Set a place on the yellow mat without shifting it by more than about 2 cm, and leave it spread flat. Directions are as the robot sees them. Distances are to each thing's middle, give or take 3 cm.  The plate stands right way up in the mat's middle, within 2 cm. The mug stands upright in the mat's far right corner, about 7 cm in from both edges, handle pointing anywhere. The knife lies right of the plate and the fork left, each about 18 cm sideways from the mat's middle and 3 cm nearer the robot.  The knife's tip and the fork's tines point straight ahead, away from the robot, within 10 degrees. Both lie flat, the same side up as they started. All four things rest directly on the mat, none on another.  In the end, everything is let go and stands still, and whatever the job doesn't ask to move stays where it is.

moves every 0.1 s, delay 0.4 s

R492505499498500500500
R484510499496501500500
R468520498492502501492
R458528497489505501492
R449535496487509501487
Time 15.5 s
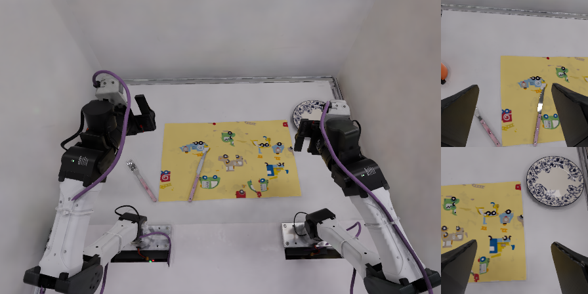C561 R569667356502549587600503496092 L436644363505536593599485501091

R446536496487512501492
R445533496488514502487
R444527498490515504492
R442525499490515505488
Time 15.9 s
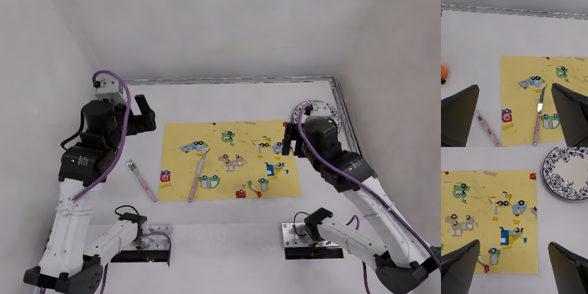C561 R556674355497557582600503502084 L436644363505536593599485501091

R440524498491514505493
R438526498490513505488
R436529496489511504492
R435531495487510504488
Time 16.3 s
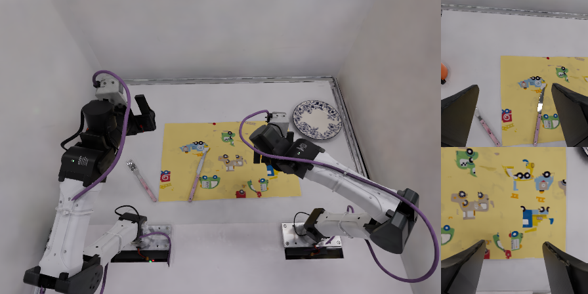C561 R536690352503573569600498497069 L436644363505536593599485501091

R433531493486509504493
R432532491485508504488
R433533488484507504492
R436532487484507503488
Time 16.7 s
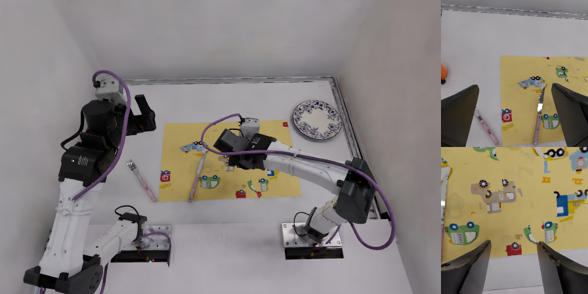C561 R516701351508581558599499488056 L436644363505536593599485501091

R439531487484507502493
R450526487485506501492
R461521486487505500500
R478513486490503498500
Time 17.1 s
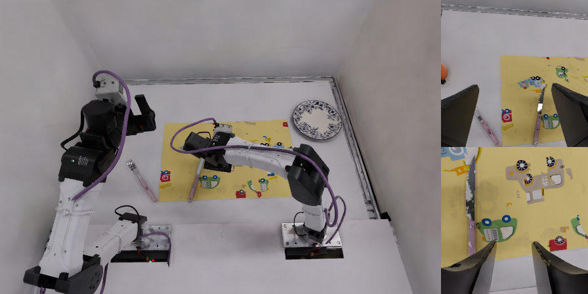C561 R493714350508589546598500482043 L436644363505536593599485501091

R487506488492502497500
R496500490495502497500
R501497491497501497500
R505497492498501497500
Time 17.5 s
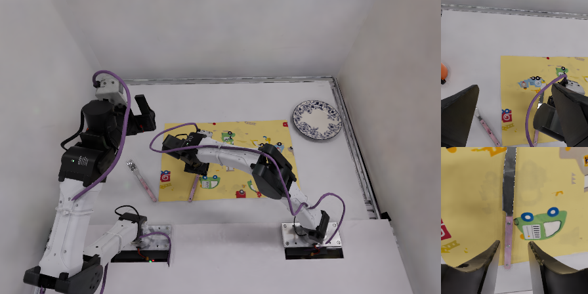C561 R475724349506594533597502478034 L436644363505536593599485501091

R505496493498500497500
R504496494499500497500
R504496494499500497500
R503496495
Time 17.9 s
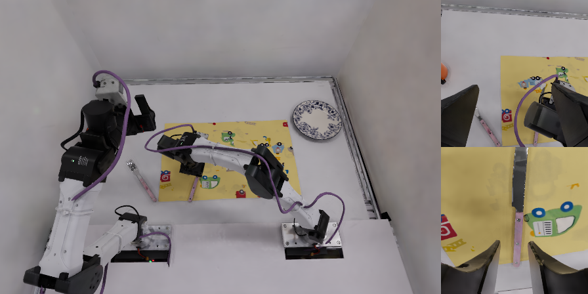C561 R472726348506595529597501476034 L436644363505536593599485501091

R502498497
R502500499
R501501501
R500501502
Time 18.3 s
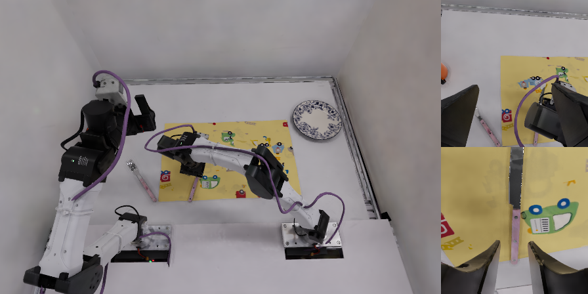C561 R473725347508596528597499476034 L436644363505536593599485501091

R500501502
hold
hold
hold
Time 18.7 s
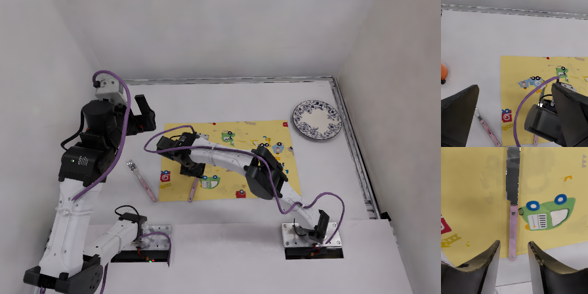C561 R473724346509596527597498476034 L436644363505536593599485501091

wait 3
R500508502
R499517502
R500527502
R500533502
R499531503
R499527504
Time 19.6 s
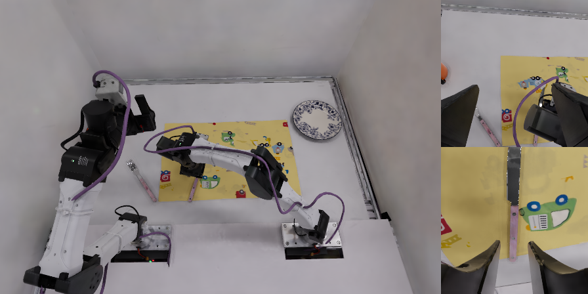C561 R473725346509596527597498476034 L436644363505536593599485501091

R499521503
R500517503
R501512503
R502510502
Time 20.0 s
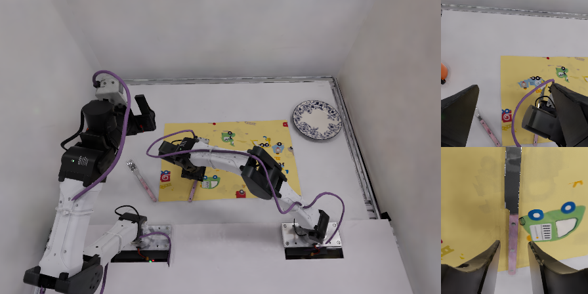C561 R473733346509596527597498476034 L436644363505536593599485501091

R503508501
R504508501
R505508501
R505508501
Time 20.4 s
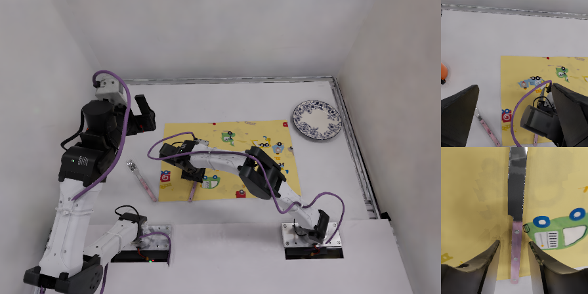C561 R472736346508596528597499476034 L436644363505536593599485501091

R504507500
R503504500
R501501500
hold
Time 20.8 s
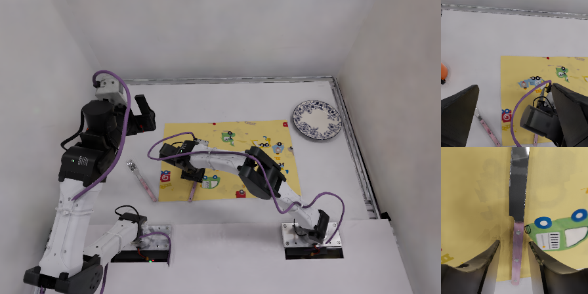C561 R472736346507596528597499476034 L436644363505536593599485501091

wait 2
R501501500500500500466
R501501500500500500466
R501501500500500500478
R501500499500500500489
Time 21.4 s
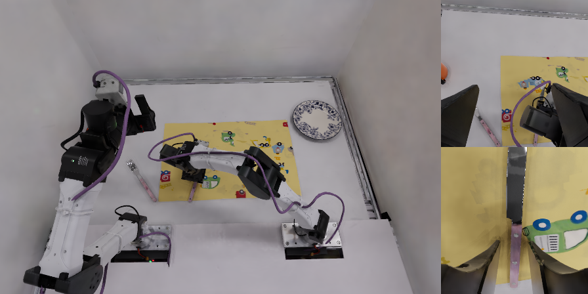C561 R472737346508596528597498476034 L436644363505536593599485501091

R501500499500500500489
R501500499500500500489
R501490500
R501481500
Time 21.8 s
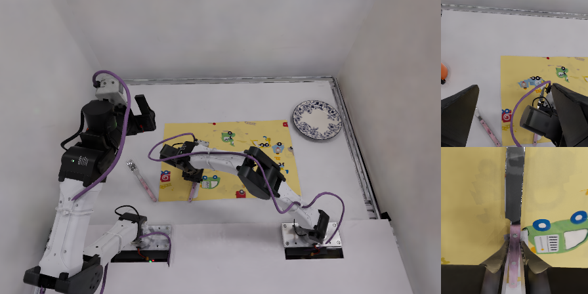C561 R472738346508596528597498476012 L436644363505536593599485501091

R501463499
R501445499
R503431501
R506426503501499502490
R522444502500498501490
R534456503500496501490
R545467507501495502490
R546475512502495505490
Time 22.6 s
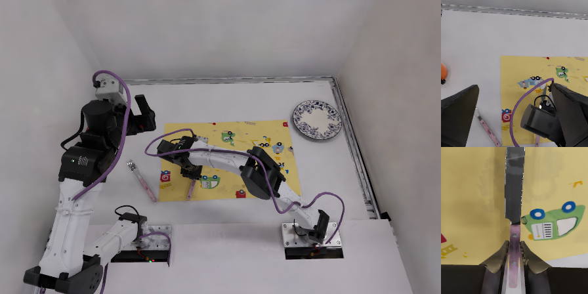C561 R472729346510596528597497476012 L436644363505536593599485501091

R544481516503494508490
R543486518504492509490
R547488519504490510490
R550489520504489510490
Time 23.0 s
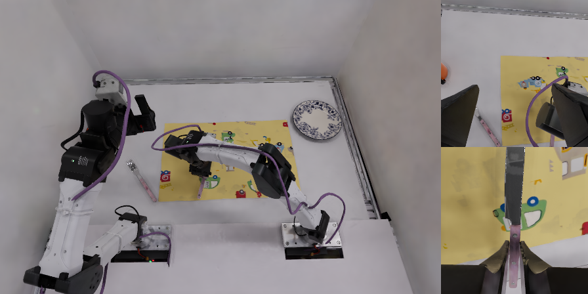C561 R485723345515596525597490478012 L436645363505536593599485501091

R555490521504488510490
R556492522504487511490
R557494522504486510490
R557495523504486510490
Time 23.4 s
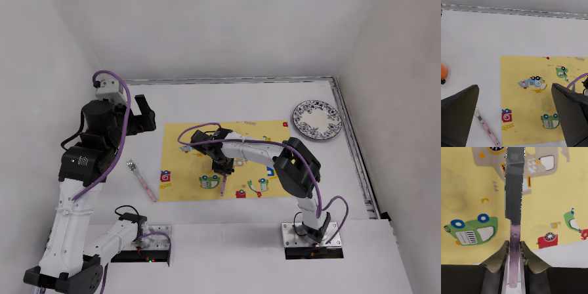C561 R505725348516596525598489482012 L436645363505536593599485501091

R553496523505485509490
R550498523505485509490
R534506521505485508490
R520513520506487508490
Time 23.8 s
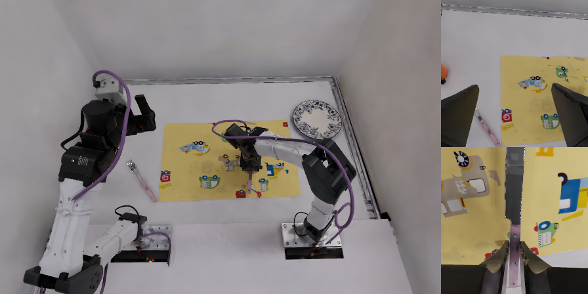C561 R530727351513596524599490488012 L436645363505536593599485501091

R501515519506488508490
R492515518506491508490
R487510518506493507490
R488509516506496507490
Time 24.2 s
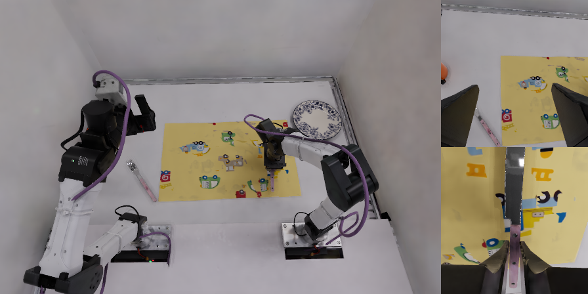C561 R550731354509597523599492494012 L436645363505536593599485501091

R489503514505497506490
R490500511503498506490
R490499510503498505490
R491498510503498505490
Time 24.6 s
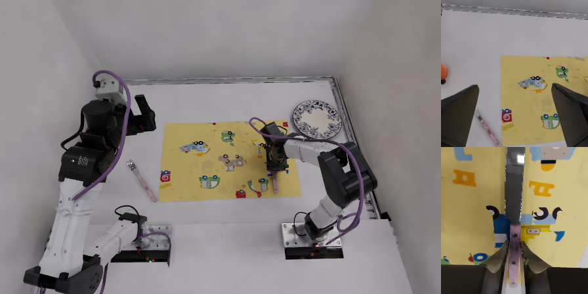C561 R551737356506597525600494501012 L436645363505536593599485501091

R491498510503498505490
R491498509502498505490
R491498509502499505490
R492498509502499504490
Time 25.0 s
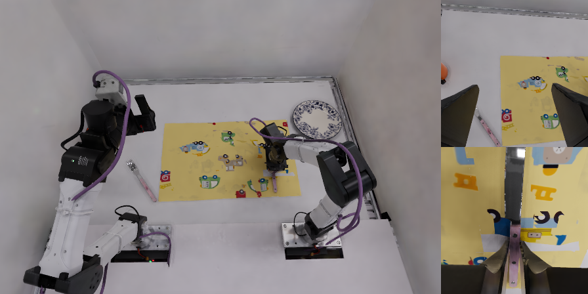C561 R551738356505596526600495502012 L436645363505536593599485501091

R492498509503500504490
R493498509503500504490
R493498509503500504490
R493498508503500504490
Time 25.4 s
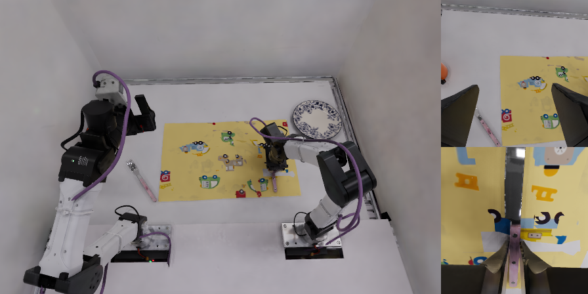C561 R551738356504596526600495503012 L436645363505536593599485501091

R493498508503500503490
R493498508502500503490
R494499506502500503490
R495498505
R496498505
R497498505
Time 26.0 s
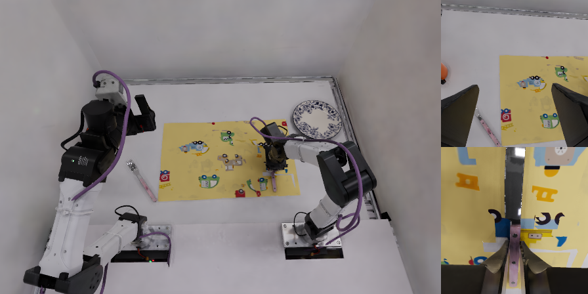C561 R550738357502596527600497503012 L436645363505536593599485501091

R498498504
R498498503
R499498503
R499499503
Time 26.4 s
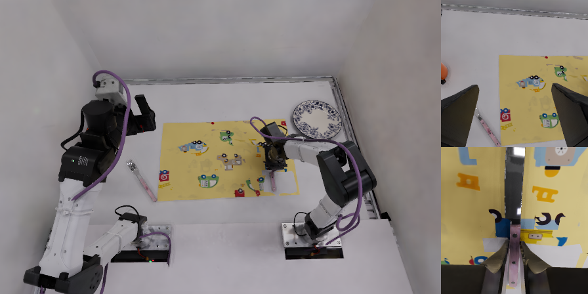C561 R549738358501596527600498503012 L436645363505536593599485501091

R499499503
R499499503
R499499503
R499498502
R499499502
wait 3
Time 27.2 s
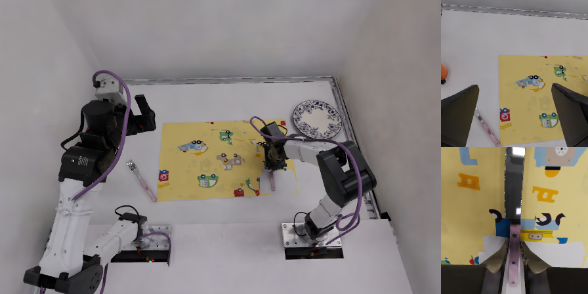C561 R549738358500596528600499503012 L436645363505536593599485501091

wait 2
R501497500
R501496500
R501496499500500499531
R501497499499500499531
R502497497499500499528
R503498495
R504499494
R504499493497500498500
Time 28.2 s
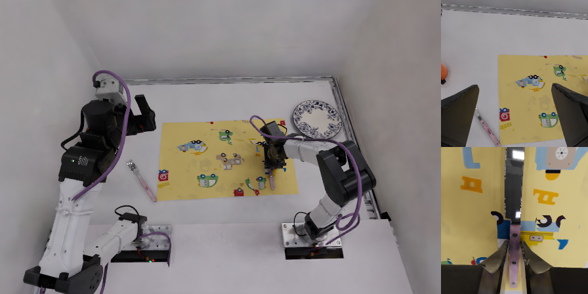C561 R548738359499596529600500503026 L436645363505536593599485501091

R504499493498500498500
R503489494
R502478497
R503460500
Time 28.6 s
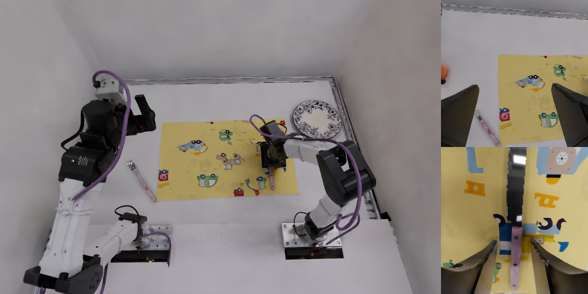C561 R548737360499595530600500503041 L436645363505536593599485501091

R503445503503498499500
R520452510507488493500
R537466515511478485500
R554486519513470477500
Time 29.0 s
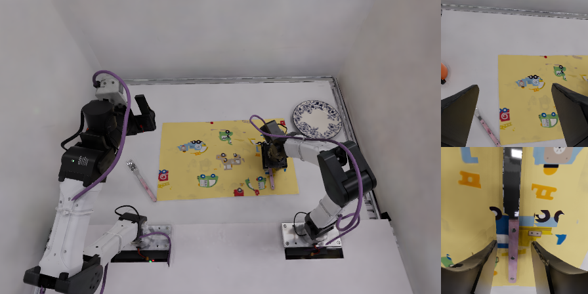C561 R549735358500596527600499503041 L436645363505536593599485501091

R559496523515464472500
R559500527516461469500
R557498532517460467500
R555494539519461465500
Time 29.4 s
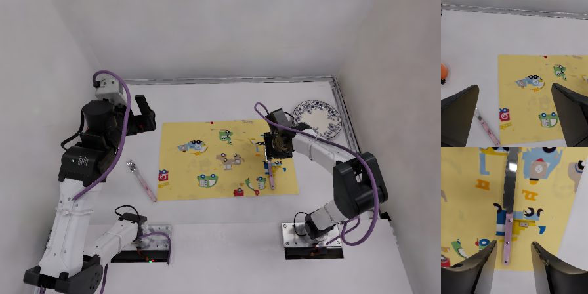C561 R552721364500593536599495512041 L436645363505536593599485501091

R554491542520461464500
R553490543520462462496
R552487544520463461500
R548484544520466461500
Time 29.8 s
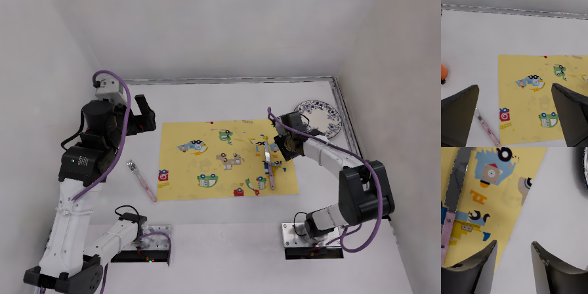C561 R570722369509587548586469540041 L436645363505536593599485501091

R544483543520468462500
R532485538517473468500
R522487531514477474500
R508486524511483483500
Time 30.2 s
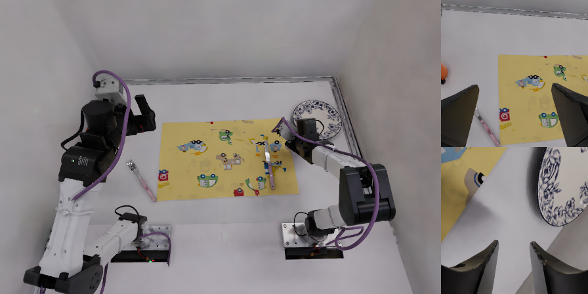C561 R588722378517576563555440558038 L436645363505536593599485501091

R501487517510488490500
R497492510507492494500
R497497505504495497500
R498501502503496499500
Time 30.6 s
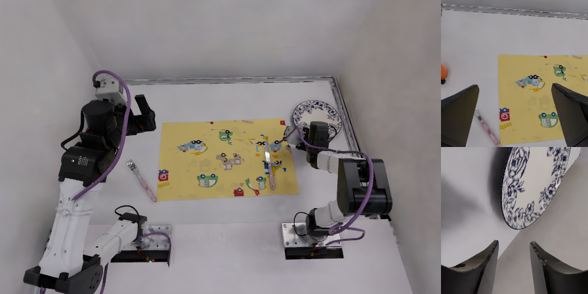C561 R600721387522563575522422559038 L436645363505536593599485501091

R498503500502497500500
R498503500
R499502500
R499499502
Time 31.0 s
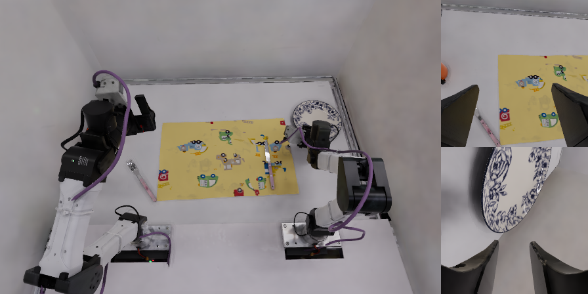C561 R600717390521557580513418555038 L436645363505536593599485501091

hold
hold
hold
R501501498
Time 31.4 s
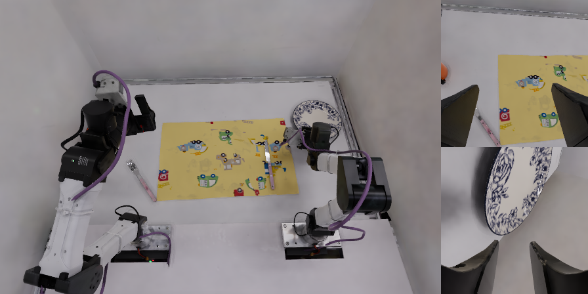C561 R599718390519556581512417555038 L436645363505536593599485501091

R500501499
R502510500
R503520501
R505531502
R505535503
R504527508503499499500
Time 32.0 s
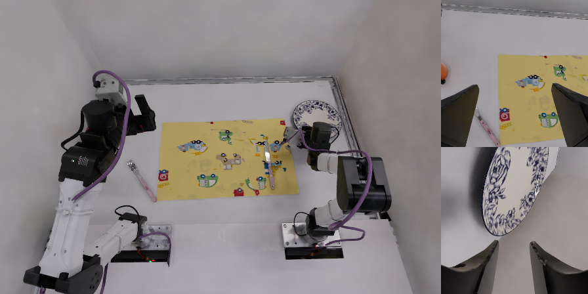C561 R599718391518555581512417554038 L436645363505536593599485501091

R502518512505499499500
R502506518507499499491
R503500522507499499491
R503501522504500500488
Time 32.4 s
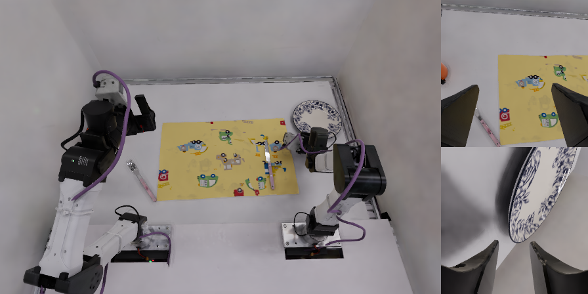C561 R601730389519560578513420559038 L436645363505536593599485501091

R504500524503500500494
R502500518
R501499512
R500499507
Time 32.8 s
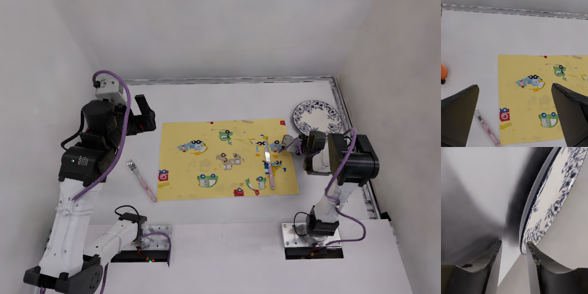C561 R602735392519557580511418556029 L436645363505536593599485501091

R500499506
R500499506
R499499506
R499499505
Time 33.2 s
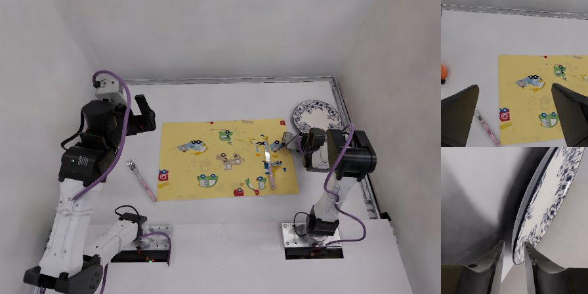C561 R602735396520556581511417554024 L436645363505536593599485501091

R499499503
hold
hold
hold
hold
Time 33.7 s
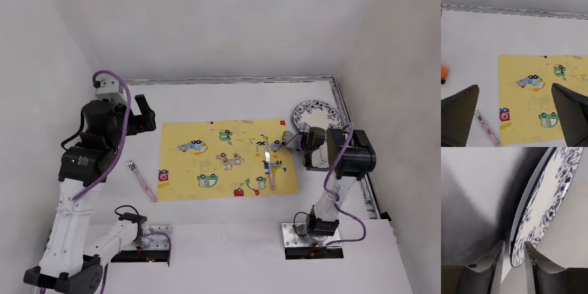C561 R602735397519555581511417554024 L436645363505536593599485501091

hold
R500499500500500501476
R500499500500500501476
R500498501500500500486
R500497501501500500495
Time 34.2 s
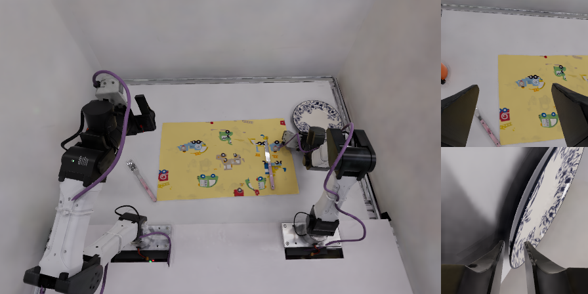C561 R602735398519556581511417555024 L436645363505536593599485501091

R500497501501500500495
R500497501501500500495
R500490501
R500484501
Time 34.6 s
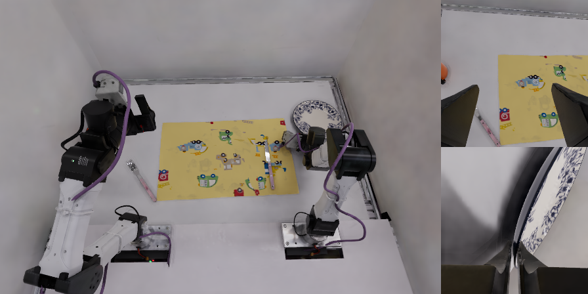C561 R602736397519556580512417555006 L436645363505536593599485501091

R500472501
R500461502
R501458504503500499495
R502457509506500498495
R503463513508500498495
R504468514509500497495
R504469516511500497495
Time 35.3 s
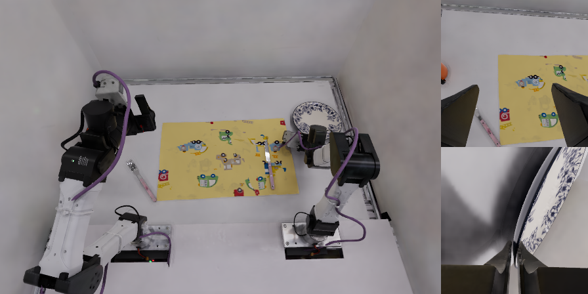C561 R602733395517561577513421560006 L436645363505536593599485501091

R504470516511500497495
R504470516511500497495
R504470516511500497495
R504471516512500497495
